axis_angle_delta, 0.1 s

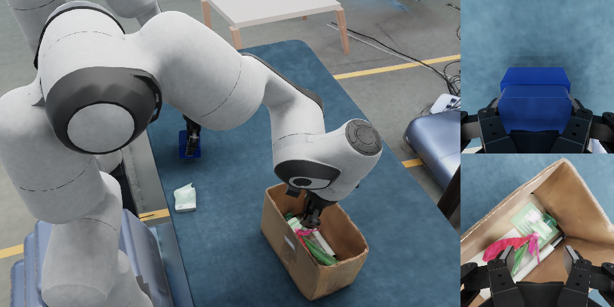R 461 -197 156, -4 28 -96, 53 82 21, 55. L 270 194 52, -22 5 -98, -24 -97 0, 62. Camera 111 -695 965, 21 65 -73, 95 -31 0

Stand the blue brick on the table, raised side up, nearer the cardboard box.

right position: 0.0 0.0 0.0; rotation: -0.71 -0.63 0.31 0.1; gripper: 5.5
left position: 2.5 -3.7 1.5; rotation: 0.04 -0.11 -0.99 5.6; gripper: 2.1
